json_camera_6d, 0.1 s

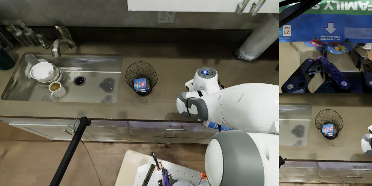R 330 98 855, 22 52 83, -29 84 -45, 54. Camera 813, 0 -47 -88
{"arm": {"position": [0.330, 0.098, 0.855], "rotation": [0.931, 0.145, -0.335, -0.293, 0.844, -0.450], "gripper": 0.054}}

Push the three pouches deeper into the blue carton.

{"arm": {"position": [0.332, 0.097, 0.856], "rotation": [0.929, 0.142, -0.341, -0.293, 0.844, -0.449], "gripper": 0.054}}
